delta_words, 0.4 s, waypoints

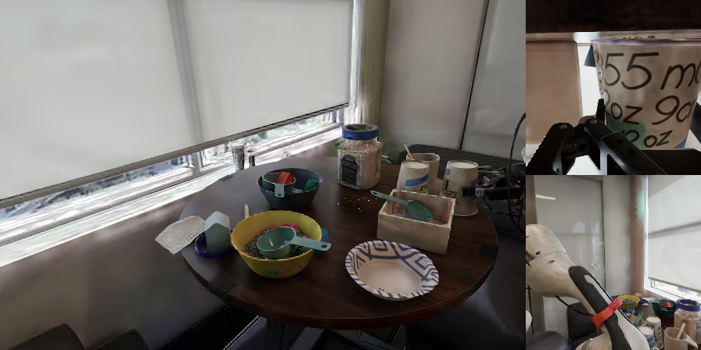R 439 336 677, -98 11 17, -18 -3 -98, 74. Camera 401, -3 38 93, 100 7 0

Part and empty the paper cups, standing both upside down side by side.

R right 2 down 1 away 6 tipaway 2 cw 1 tipleft 1 open 8
